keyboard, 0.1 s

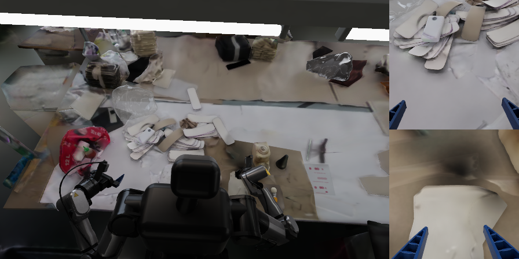R 321 1272 513, 5 92 39, 99 0 -14, 61. L -423 1103 466, 34 57 75, 91 1 -42, 101. Camera 1362, 1 83 56, 100 -1 0

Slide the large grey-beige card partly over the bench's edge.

R> w1 x1
